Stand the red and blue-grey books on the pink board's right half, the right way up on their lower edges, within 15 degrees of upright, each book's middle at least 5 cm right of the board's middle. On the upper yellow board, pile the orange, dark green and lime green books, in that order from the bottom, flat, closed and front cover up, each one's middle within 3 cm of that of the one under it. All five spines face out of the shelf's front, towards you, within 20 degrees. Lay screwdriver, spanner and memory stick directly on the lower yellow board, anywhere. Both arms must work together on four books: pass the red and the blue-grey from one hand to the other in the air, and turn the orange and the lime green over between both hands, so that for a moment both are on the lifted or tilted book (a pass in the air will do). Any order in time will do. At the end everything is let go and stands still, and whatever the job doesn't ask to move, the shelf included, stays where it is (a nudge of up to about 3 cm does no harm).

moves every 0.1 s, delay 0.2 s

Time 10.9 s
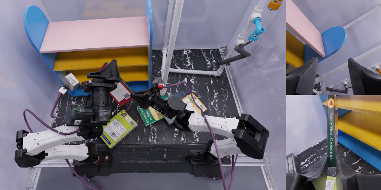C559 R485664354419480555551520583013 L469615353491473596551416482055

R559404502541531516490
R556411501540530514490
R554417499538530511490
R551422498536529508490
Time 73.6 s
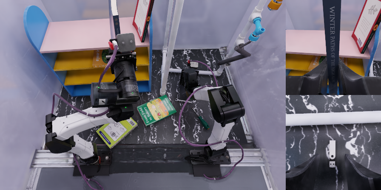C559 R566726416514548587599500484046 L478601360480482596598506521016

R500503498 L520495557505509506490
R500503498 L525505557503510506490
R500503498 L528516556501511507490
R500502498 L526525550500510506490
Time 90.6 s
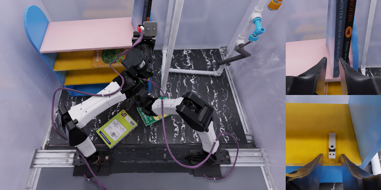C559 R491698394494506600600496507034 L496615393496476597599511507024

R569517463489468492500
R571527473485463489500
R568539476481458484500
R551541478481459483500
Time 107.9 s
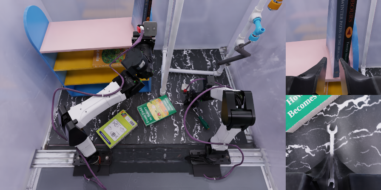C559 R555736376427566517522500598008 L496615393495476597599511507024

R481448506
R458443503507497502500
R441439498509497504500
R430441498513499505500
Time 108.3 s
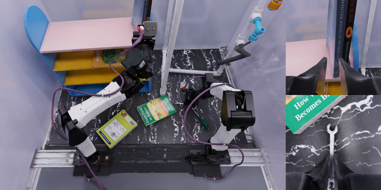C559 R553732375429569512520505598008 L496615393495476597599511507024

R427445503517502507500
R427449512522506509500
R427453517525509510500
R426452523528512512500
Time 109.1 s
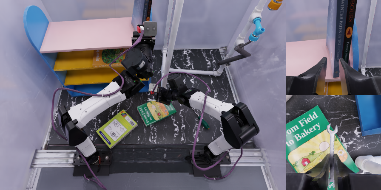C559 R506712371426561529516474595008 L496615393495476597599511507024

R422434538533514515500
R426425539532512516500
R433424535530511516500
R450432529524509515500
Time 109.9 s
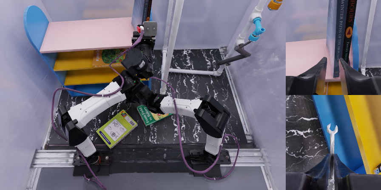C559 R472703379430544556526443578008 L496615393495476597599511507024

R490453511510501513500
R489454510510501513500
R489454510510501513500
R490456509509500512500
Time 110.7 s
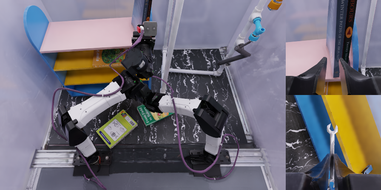C559 R469694382428533561533439572008 L496615393495476597599511507024

R502493499
R502496499
hold
R501503500
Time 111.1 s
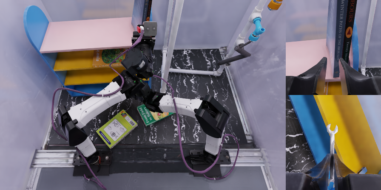C559 R469691382427530561534438571008 L496615393495476597599511507024

R501504500
R501504500
R501504500
R501504500
R501504500
R501504499
R500504499
R500504499
R501504500
R501504500
R500505513
R499506526
R497506537
R496510542
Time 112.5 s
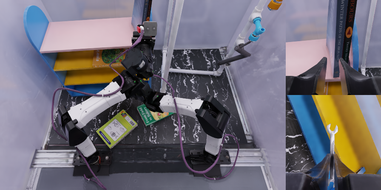C559 R469690383427530562534438571008 L496615393495476597599511507024

R497517533498498498500
R495520523497497497500
R493517517497496498500
R492514517498497498500
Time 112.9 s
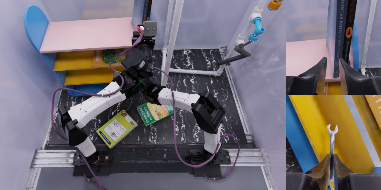C559 R470689395429528564537438569008 L496615393495476597599511507024

R495513517498497498500
R497515515498498498500
R497516512498498498500
R497518510498498498500
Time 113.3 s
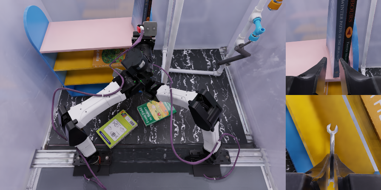C559 R468689399428528563536438569008 L496615393495476597599511507024

R496520509498498498500
R496521509498498498500
R497519508498498498500
R497515507
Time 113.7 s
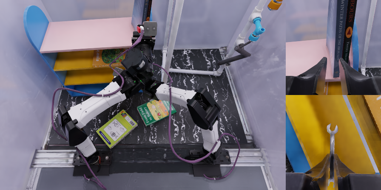C559 R468691401428530563536438570008 L496615393495476597599511507024

R497511506
R497509505499498500521
R497510505499498500521
R497510505499499500517
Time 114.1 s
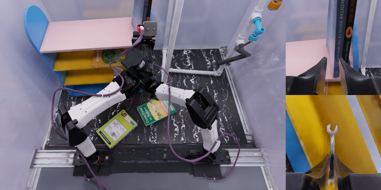C559 R468692402428530562535438570009 L496615393495476597599511507024

R498510504
R498507502
R498502501
R498497500
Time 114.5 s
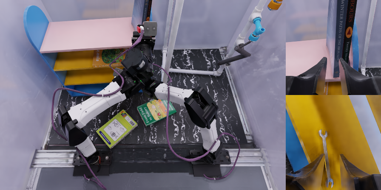C559 R468696403428532561534439572028 L496615393495476597599511507024

R499497500
hold
hold
hold
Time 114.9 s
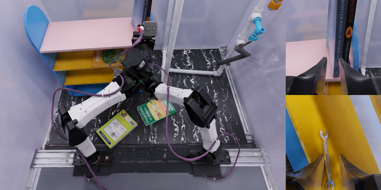C559 R468695403427531561534439571028 L496615393495476597599511507024

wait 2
R509498493
R517495485
R525494470
R532489457
R540488449498502501529
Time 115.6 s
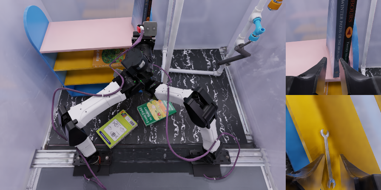C559 R470697401427532561534439571028 L496615393495476597599511507024

R545491449496505502529
R556501452491510503521
R566510458486514504500
R576519463482518504500
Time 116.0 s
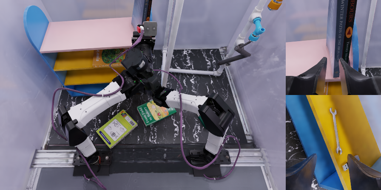C559 R483694387429533562535441572056 L496615393495476597599511507024

R580526464479519503500
R585532465477520501500
R587537465475521500500
R587541462474521500500
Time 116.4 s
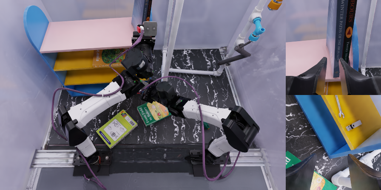C559 R504695376436537567549453573056 L496615393495476597599511507024

R586544459473520499500
R586547457473519499500
R584549455471518499500
R582552452470517499500
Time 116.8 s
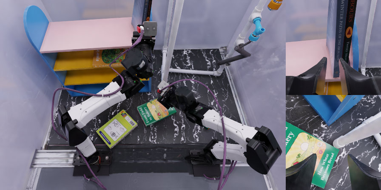C559 R526699370446545572564466569056 L496615393495476597599511507024

R580554449469516499500
R577555446468514499500
R575556443467513500500
R570556441467510501500
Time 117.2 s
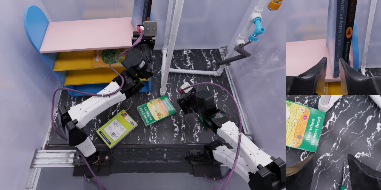C559 R556705361463556574581481555056 L496615393495476597599511507024

R565557439467508503500
R537559447473501504500
R511559457479494506500
R487546469486488506500
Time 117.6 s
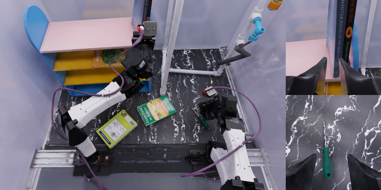C559 R585715351482571568593491535056 L496615393495476597599511507024

R484530477491490506500
R488517484494494504500
R489514485494496504500
R490515485494497504500
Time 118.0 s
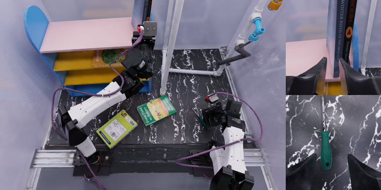C559 R583723347475575561590495543056 L496615393495476597599511507024

R490515485493497504500
R491513486494497504500
R493509489495498503500
R495505493497499502500
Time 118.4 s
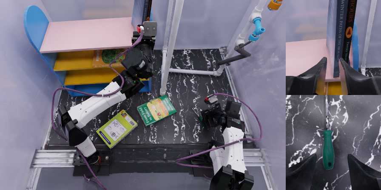C559 R582725345472576558589498545056 L496615393495476597599511507024

R498502496
hold
hold
hold
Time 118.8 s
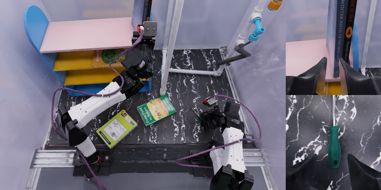C559 R580727343470577556589501546056 L496615393495476597599511507024

R501499502
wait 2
R501499502
R501499502
R501499502
R501499502
hold
R501499502
R501499502
R501499501
hold
R501506501
R502512501
R503516500
R502517499
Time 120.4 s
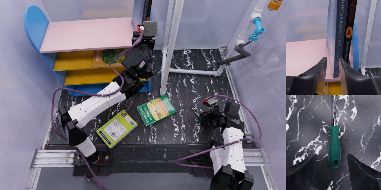C559 R580727343470577556589501546056 L496615393495476597599511507024

R502515500
R501513500
R501510500
R501509500
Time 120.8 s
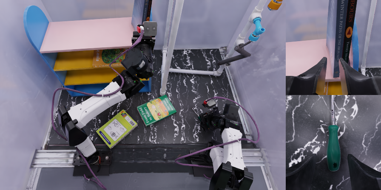C559 R581732343471578556589501545056 L496615393495476597599511507024

R500510500
R500512499
R500510498
R500507499
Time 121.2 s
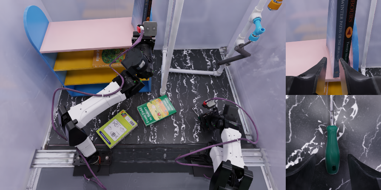C559 R581734343471577556589501545056 L496615393495476597599511507024

R500504500
R499504499500499500460
R499504498499499500460
R499504497499499500460
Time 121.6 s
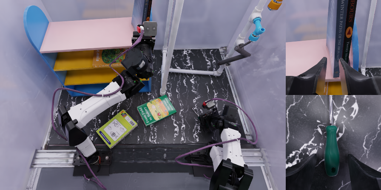C559 R582735344471577557589500545051 L496615393495476597599511507024

R499504497499499500477
R499504497499499500477
R499504497499500501477
R499504496
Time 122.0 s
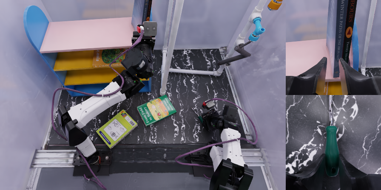C559 R581735344471576557589499546024 L496615393495476597599511507024

R499504496
R499504495
R500504495
R500504495
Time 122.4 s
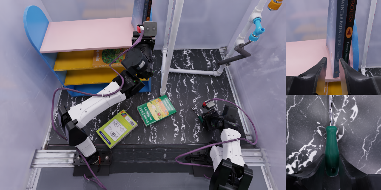C559 R581735344470576558589499546024 L496615393495476597599511507024

R499504495
R499504495
R500503495
R499487495 L501514494493504488475
R498471496497500500490 L503529488485507477475
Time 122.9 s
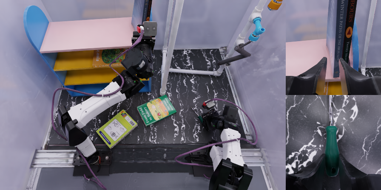C559 R581735344470576558589500546024 L496615393495476597599511507024

R482458500498495497490 L503542482478511466485
R467446509501489495490 L501548478474512460500
R447444516509483493490 L503552476472512457500
R438449517512484494490 L507557476471514457500
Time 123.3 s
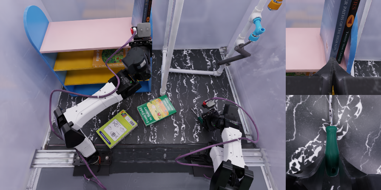C559 R576729344467578553585500553024 L495622390498491600599488501000

R435455519517486494490 L511563477470514457500
R434454527522488494490 L512567478469515458500
R431451538530489495490 L511560479471513460500
R427447546536489497490 L511549480474512462500
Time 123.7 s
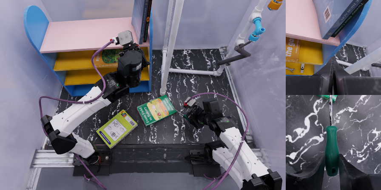C559 R557721343457578546565491575024 L496634383510510599589454496000

R423445550541489498490 L511534483479510469500
R419441552545489500490 L510523486484508475500
R414437553548489500490 L509512491490505483500
R410432553550489500490 L507507495494503489500
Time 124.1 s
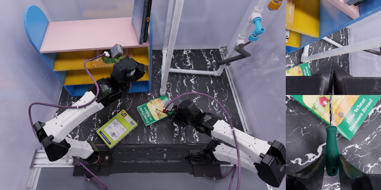C559 R533719348455574551539465585024 L497649378527529592567426503000

R408429552550491500490 L504503498497502494500
R407427550549492500490 L502502500499501496500
R408427547546494500490
R409428544543496500490
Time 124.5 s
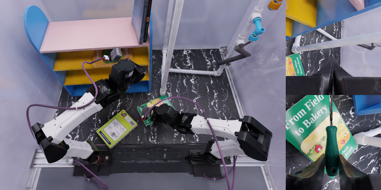C559 R512716357452561563518437575024 L499651376532531590562422505000

R409430542539497500490
R411433539535497499490 L500496501
R413437537531498498490 L500495501
R416441534527497498490 L500497501
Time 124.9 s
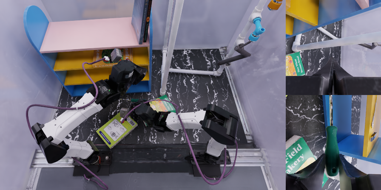C559 R482708369449543575499413550024 L499652376532532589561421506000

R424446529523497498490
R433452524519497498490
R450457517515499499490
R462461512512500500490
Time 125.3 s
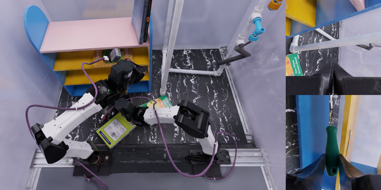C559 R457702379447532578489406531024 L499651377533530590560420505000

R479467505509501501490
R488470502506502503490
R494471500505502504490
R494470499504503506490
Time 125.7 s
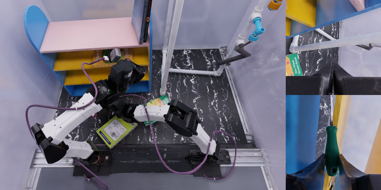C559 R449700382446530579484404525024 L499651377533530590560420505000

R494469500504503507490
R494468500504503507490
R495471500504503507490
R497480500503502505490
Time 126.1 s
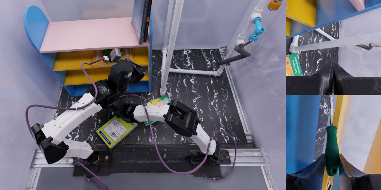C559 R448698382446528579483404523024 L499651377533530590560420505000

R500489500501501503490
R501494501
R500494501
R500494501
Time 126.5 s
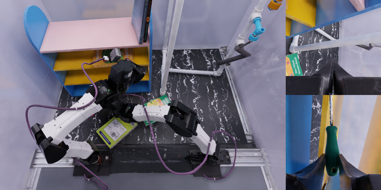C559 R448694382447526581486403521024 L499651377533530590560420505000

R500494501
R500494501
R500495501
R500495500
R500495500
R499495499
R500496500
R500496500
R500496500
